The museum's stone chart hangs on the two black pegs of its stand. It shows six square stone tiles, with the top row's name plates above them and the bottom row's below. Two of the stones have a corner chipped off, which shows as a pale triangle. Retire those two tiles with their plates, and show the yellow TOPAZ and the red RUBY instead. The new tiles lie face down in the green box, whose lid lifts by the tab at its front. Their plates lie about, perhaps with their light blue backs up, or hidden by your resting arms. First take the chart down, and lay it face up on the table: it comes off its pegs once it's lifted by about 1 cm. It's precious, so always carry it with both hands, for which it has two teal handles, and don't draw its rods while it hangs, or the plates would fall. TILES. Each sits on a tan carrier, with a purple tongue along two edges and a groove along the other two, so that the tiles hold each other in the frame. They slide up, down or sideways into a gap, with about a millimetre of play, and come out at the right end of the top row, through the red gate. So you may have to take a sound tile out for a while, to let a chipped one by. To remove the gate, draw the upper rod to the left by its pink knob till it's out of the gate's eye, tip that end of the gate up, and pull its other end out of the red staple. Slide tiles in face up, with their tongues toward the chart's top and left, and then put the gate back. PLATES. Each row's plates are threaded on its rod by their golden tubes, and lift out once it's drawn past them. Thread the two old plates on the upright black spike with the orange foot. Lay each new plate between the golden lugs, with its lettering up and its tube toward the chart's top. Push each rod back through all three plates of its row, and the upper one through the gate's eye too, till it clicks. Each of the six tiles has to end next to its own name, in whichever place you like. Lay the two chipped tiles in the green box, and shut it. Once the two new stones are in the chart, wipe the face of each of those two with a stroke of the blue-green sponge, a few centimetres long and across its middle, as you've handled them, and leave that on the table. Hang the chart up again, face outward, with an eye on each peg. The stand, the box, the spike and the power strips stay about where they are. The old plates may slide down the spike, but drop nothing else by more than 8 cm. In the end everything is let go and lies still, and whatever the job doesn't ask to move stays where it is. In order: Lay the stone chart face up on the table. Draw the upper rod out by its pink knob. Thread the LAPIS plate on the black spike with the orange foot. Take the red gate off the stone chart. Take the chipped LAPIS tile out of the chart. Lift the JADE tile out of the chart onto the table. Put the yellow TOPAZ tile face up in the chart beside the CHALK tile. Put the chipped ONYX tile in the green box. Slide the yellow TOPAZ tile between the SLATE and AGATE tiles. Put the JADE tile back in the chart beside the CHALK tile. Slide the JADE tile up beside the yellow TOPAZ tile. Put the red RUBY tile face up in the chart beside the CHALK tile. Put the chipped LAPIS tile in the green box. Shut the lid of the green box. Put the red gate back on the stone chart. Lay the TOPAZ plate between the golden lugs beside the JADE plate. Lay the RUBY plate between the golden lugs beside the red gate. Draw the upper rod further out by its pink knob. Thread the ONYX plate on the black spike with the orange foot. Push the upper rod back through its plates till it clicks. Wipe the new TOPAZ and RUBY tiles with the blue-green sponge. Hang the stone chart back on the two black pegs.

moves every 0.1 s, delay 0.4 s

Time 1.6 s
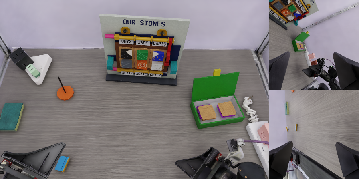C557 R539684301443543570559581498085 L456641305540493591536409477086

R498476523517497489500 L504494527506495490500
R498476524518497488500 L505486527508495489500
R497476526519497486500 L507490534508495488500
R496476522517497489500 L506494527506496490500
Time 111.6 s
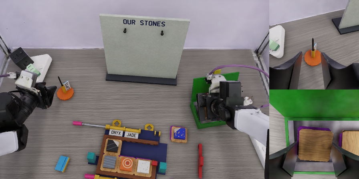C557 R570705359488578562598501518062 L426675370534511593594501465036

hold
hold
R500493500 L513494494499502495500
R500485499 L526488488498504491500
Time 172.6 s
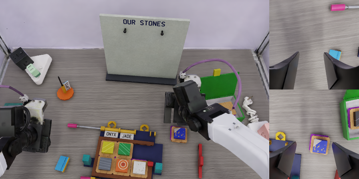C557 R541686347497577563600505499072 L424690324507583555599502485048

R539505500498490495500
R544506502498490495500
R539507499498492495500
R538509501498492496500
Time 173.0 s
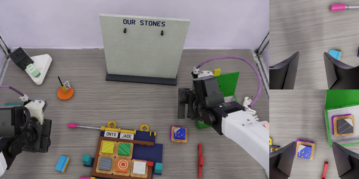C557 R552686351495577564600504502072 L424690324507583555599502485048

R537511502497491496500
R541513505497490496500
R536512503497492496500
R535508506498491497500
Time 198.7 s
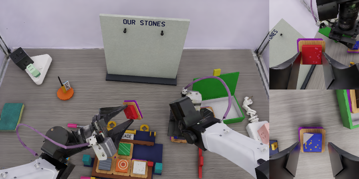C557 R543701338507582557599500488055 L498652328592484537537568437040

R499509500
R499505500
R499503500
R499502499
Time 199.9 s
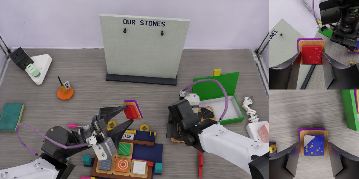C557 R543705338507582557599500488050 L498652328592484537537568437040

R500501499499501500461
R500501499499501500461
hold
hold
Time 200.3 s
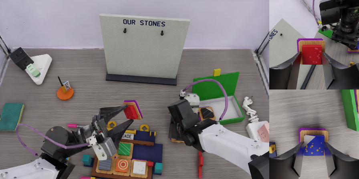C557 R543705338507582557599500488039 L498652328592484537537568437040

hold
hold
hold
hold
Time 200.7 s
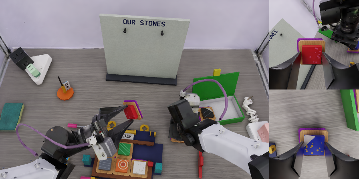C557 R543705338507582557599500487039 L498652328592484537537568437040

R500491499 L505503500493495500490
R500481499 L510506499487489500490
R500474499 L514511498481484500490
R499468501 L513517500478480501490
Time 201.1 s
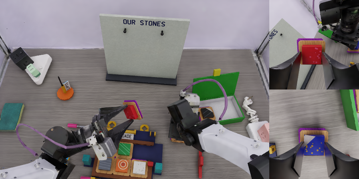C557 R543705338508582557599500487039 L498652328592484537537568437040

R497465504503499502490 L509524507476477502490
R496464506505499503490 L507527511475475503490
R507459512506497504490 L507523512477475502490
R518456517506495504490 L507515512479476501490
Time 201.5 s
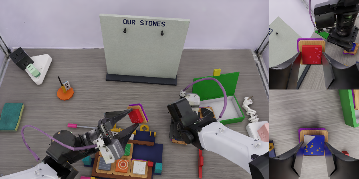C557 R544704336510585553599497487039 L503653323589488543541561432040

R521457519506495503490 L505510512484480500490
R530459523507493502490 L505513510484480500490
R531464524507489501490 L506517508483480500490
R526470520506488501490 L508516507485483501490
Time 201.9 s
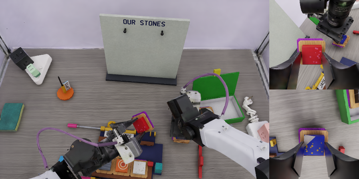C557 R544699336509585551599498488039 L507661323580504560552547428040

R530471523507488501490 L508515506485484501490
R531470526508487501490 L507514506485484501490
R533470528508486501490 L508513505486484500490
R535470530508486501490 L510515503485484500490
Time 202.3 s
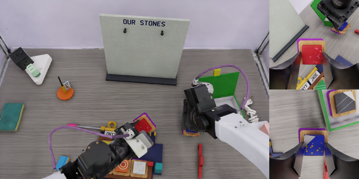C557 R555694341507586551599498489039 L509665323570514570562537431040

R537473531508485501490 L510517502485484501490
R535478529507484500490 L509517502485484501490
R536484527506484500490 L509517502485484501490
R537486527505484500490 L509518501484484501490
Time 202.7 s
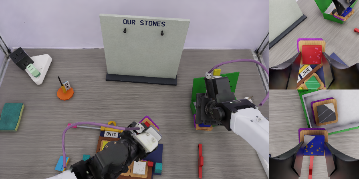C557 R566690346503585552600500495039 L512669323561525576570528435040

R534486527506484500490 L508518501485484502490
R535489528507484499490 L509521499483483502490
R535494527507484499490 L510524497481481503490
R524494521507486499490 L507519498485484502490
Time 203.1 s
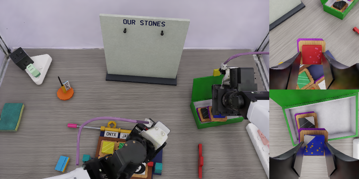C557 R580688354497585553600501504039 L516674323549538578579518441040

R514500517507489499490 L506521497484483503490
R505505513507491499490 L504525496483482504490
R501509513508492500490 L508526496481480504490
R501516512508494500490 L509529494480480504490
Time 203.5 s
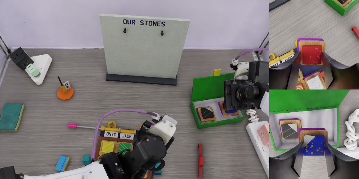C557 R590691358493585552599502511039 L520678322540549577585510449040

R501521510507495500490 L505530492480481505490
R501521510508496499490 L502528492481481505490
R503514511508496499490 L501526492483484505490
R503508511509496499490 L501524491484486505490
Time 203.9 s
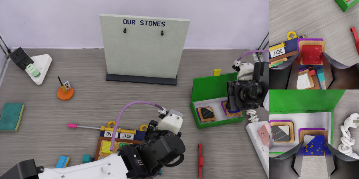C557 R591695359491585551599502514039 L524684321529562573592503461040

R503504511508496499490 L499522491485488505490
R503504510508496499490 L499521493487489505490
R502503508507496499490 L499520494489490504490
R502503506505496500490 L498519494490492504490
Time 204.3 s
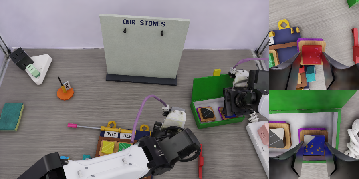C557 R591703359491585552599502515039 L527691320516575564597499477040

R501502503504496500490 L498517495492494504490
R501502502504496500490 L497515497495496504490
R501502502503497500490 L497513499497498503490
R501502502503497500490 L496513500498498503490
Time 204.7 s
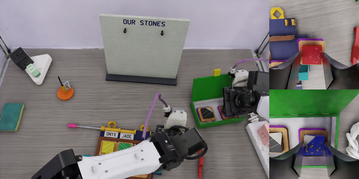C557 R591704361491583554599501515039 L529695318511581558599498485040

R500502501502497500490 L496514501499499503490
R500502500502497500490 L496515501499499504490
R500502499 L496515501499499504490
R500502498 L495515501499499504490
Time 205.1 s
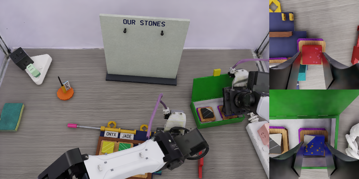C557 R591704361491583556599500516039 L529698317509583555599498487040

R500502498 L496513501499499504490
R500502498 L496511501500499503490
R501502498 L496510501500500503490
R501502498 L496510501500500503490
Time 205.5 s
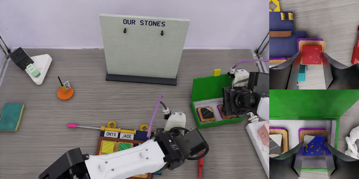C557 R591704362489581557598500519039 L529699317509583555599498487040

R501502498 L495510501500500503490
R500502498 L496508501500500503490
R500502498 L496505501
R501502498 L498500502
R501502498 L499498502
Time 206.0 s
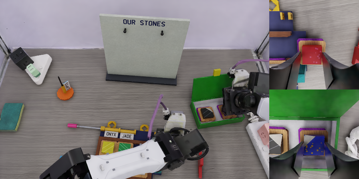C557 R591704362489581557598500519039 L529700317508583555599499488040

R501502498 L499497502
R501502498 L499497502
R501502498 L499497502
R501502498 L499498502
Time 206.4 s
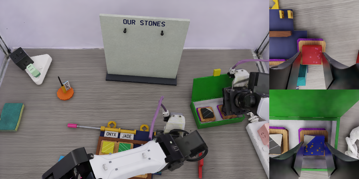C557 R591704362489581557598500519039 L528702317507584555599500488040

R501502498 L499498502
R501502498 L499498501
R501502498 L500498501
R500502498
R501502498
R501502498
R501502498
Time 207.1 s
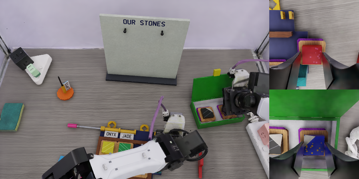C557 R591704362489581557598500519039 L528702317506583555599501488040

R501502498
R501502498
R501502498
R501502498
R501502498
R501502498499501500514 L498502502497499500490
R501502498499501500513 L496505505495499501490
R500492498499501500512 L496505504495499501490
R501478499 L499505501495500500490
R501471499 L502507496496501500490
R502463498 L504507493496502500490
R502459500 L504507493496502500490
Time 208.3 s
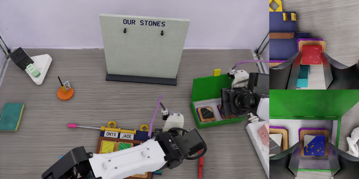C557 R591704362488581557598501519051 L526701319505584555599501490040

R502455504503501499500 L504507493496502501490
R495446513505501498500 L500506494497502501490
R487439520505501498500 L496504497
R485439522505502498500 L493501499
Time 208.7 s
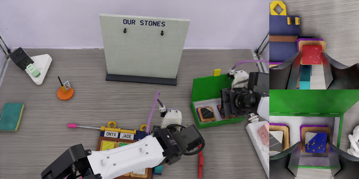C557 R590704359487584552598503519051 L526701320505584554600501490040

R477441524504502498460 L490500499
R474447521501503499460 L486500499
R474452520499505499468 L483500499
R473457521498505499495 L478500500
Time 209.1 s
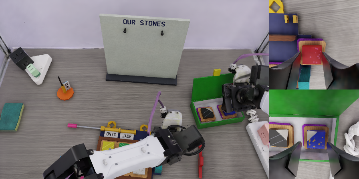C557 R588693365487583554598501521046 L526703319505585552599502489040

R473464518496506499500 L474499501
R480472511496506500500 L477499501
R481472510496506500500 L476499501
R481470510496506499500 L473499502
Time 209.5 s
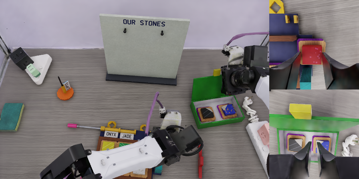C557 R580681373487582556597500523007 L525703319506585553599501488040

R480469513497506499500 L473499503
R479471512498505499500 L476499503499498503490
R482480505498505499500 L480499503500499504490
R487486503498505499500 L479499503500498505490
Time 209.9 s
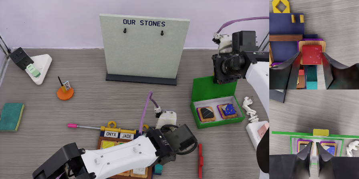C557 R574676378488584553598501522007 L522703319509585552599498487040

R494494500499505499500 L479499502500498505490
R497499500500505499500 L478499502500498505490
R499504504501505499500 L480499503500498505490
R498510509501504499500 L481499503500498505490
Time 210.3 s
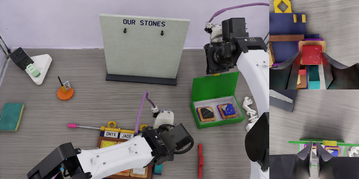C557 R566673383487585551598501522007 L521703319510585552599496487040

R496512515502504499500 L489498501500499503490
R496518517502504499500 L498498500
R496511513502504499500 L504498499
R497500508502504499500 L505498499
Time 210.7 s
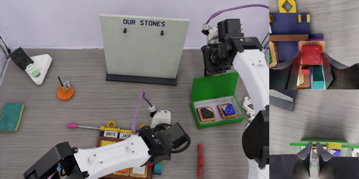C557 R566676383488586550598501521007 L517703320507586551599499489040

R500487493503503500500 L505498499
R504481481503504499500 L505498499
R506478469502503499500 L505498499
R510474458500504499500 L504498499
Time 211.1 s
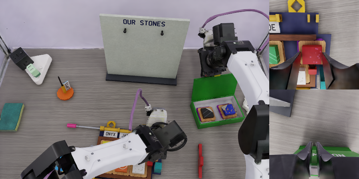C557 R565683387488586550598501521007 L515703321505586551599501489040

R511477456500503499500 L503498500
R511477460503503499500 L503498501
R511477465505503499500 L502498501
R511477469508503499500 L502498501
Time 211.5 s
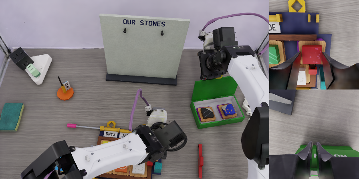C557 R565684379488587549598502521006 L515703321504586551599501489040

R511480473509503499500 L503498501
R511485474509502499500 L502499501
R510492478508502499500 L502499501
R509497481508502499500 L502499501
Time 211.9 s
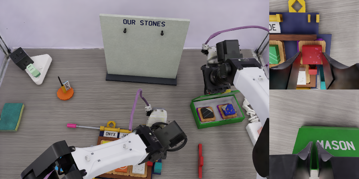C557 R567685365489588545598502520006 L515703321504586551599501489040

R508502485508502499500 L502499501
R506503489508501499500 L502499501
R505495498509501499500 L502499501
R504492505510501499500 L502499501
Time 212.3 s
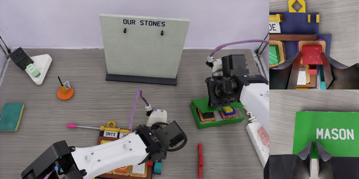C557 R569689355489588546598502519006 L515703321504586551599501489040

R504490508510501500500 L502499500
R504490507510501500500 L502499501
R504490506509501500500 L502499501
R503490507508501499500 L502499501
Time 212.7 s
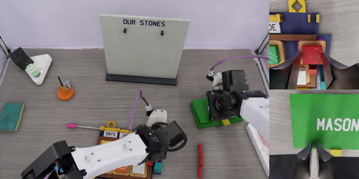C557 R570697349490589545598502519006 L515703321504586551599501489040

R503493506507501499500 L502499501
R503494506505501499500 L502499501
R503497505505501499500 L502499501
R503498505504501499500 L502499501
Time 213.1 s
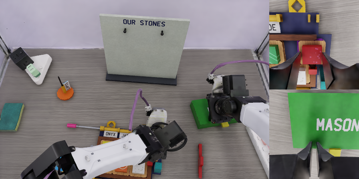C557 R571698349489587548598502519006 L515703321504586551599501489040

R503500503503502499500 L502499500
R503502502 L502499500
R503503501 L502499501
R504503500 L502499501
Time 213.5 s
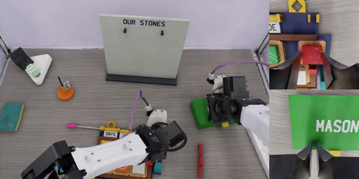C557 R571698350489585551598501519006 L515703321504586551599501489040

R504503499 L502499501
R504503499 L502499500
R504503498 L502499500
R504503498 L502499501
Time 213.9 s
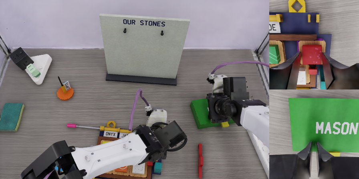C557 R571698351489584553598501519006 L515703321504586551599501489040

R504503498 L502499500
R503503498
R503503498
R504503498
R504503498
R504503498
R503503498
R504493498 L501499501501500500514
R504484498 L501499501501500500508
R503477497 L497500500502500499508
R504469497 L492502497502500499500
R504466499 L486505494502501499500
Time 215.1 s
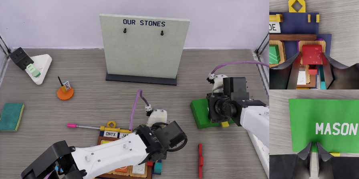C557 R571698351489584553598501519006 L515703320504586551599501489040

R503462503502502499500 L480510491502501501500
R498462491500505499500 L478512491
R493464477497508499500 L478513493499501503500
R490466466494511499500 L478512494498502503500
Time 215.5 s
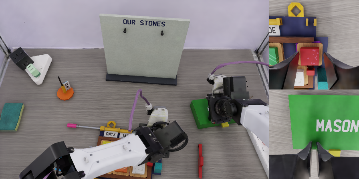C557 R571698349489587549598502519006 L515700322507583555599499490048

R487473459492514499523 L477512495498502503500
R486482454490515499523 L475512495497502504500
R488490450488517498517 L474512496497502504500
R493493460490514498500 L477513497497501504500
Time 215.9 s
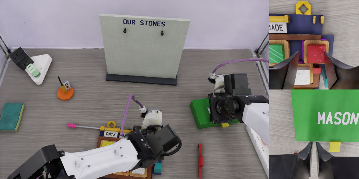C557 R569693344490589545599502516006 L512700320508581558599497490048

R494494460490515498500 L481513497496501504500
R493495459490515498500 L486514496496502504500
R492496455490516497500 L487514495496502504500
R491497456490514497500 L487514495496502504500
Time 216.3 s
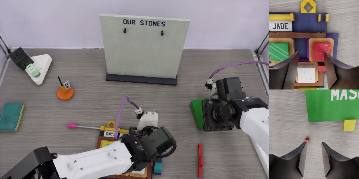C557 R564691332494593535600504508029 L508700320509580559599497489048

R494496463492514497500 L486515495495502504500
R497497470494513497500 L488513495495501504500
R499496475495512497500 L493508496496501502500
R501494482497509497500 L496507495497501502500
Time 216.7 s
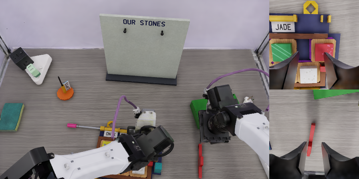C557 R559693320497597524600504497029 L507701320508580559599498489048

R502495488499507497500 L497507494497501502500
R503496491500506497500 L496507494497501502500
R503499493501505497500 L497506494497501502500
R503499495502504497500 L497506494497501502500
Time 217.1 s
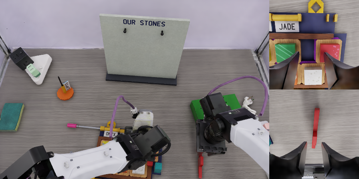C557 R558695314499598518600503491029 L505701321508581558599498489048

R502499498503504497500 L497506495497501502500
R502499500503504497500 L496506495498501502500
R502497502504504498500 L496506496498501503500
R502495503504503498500 L496506496498500503500
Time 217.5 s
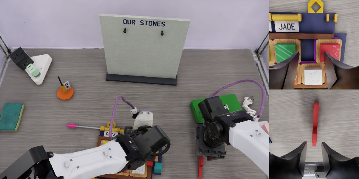C557 R558698311499599515599502488029 L505701321508581558599498489048

R502494503503503498500 L497505496
R502492503503503497500 L497505497
R502492503503503497500 L497505497
R502492502503503497500 L497505498
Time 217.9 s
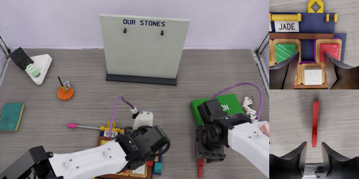C557 R557699310499599515599502488029 L505701321508581558599498489048

R502492502503503498500 L497504497
R502492502502502498500 L497504498
R502493502 L497504498
R501495501 L497504498
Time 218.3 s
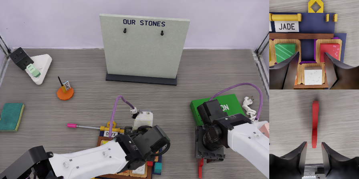C557 R558699311501599515599501487029 L505701321508581558599498489048

R500496501 L498504498
R499496502 L498504499
R499497502 L498504499
R499499501 L498504500
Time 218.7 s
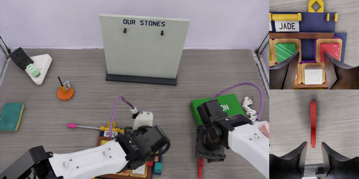C557 R558698311503599517599500485029 L505701320508581558599499489048

L498504499
L498504499
L498504499
L498504499
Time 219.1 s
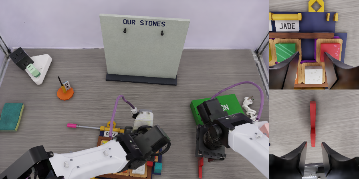C557 R558697311503599517599500485029 L505701320507582557599499489048

R499506500 L498500499
R499510500 L498496499
R498512500 L498495499
R499515500 L498494499
R499518498 L500492500
R500521496 L501491501
R500522496 L502489502
R501520496 L503487503502500497500
